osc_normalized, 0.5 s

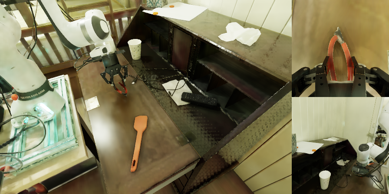R 334 -53 48, -1 -44 -90, -100 -3 2, 47. Camera 230 -622 534, 28 64 -72, 89 -46 -7

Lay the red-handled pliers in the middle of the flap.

[-0.005, 0.002, -0.085, 0.000, 0.000, 0.000, 0.85]
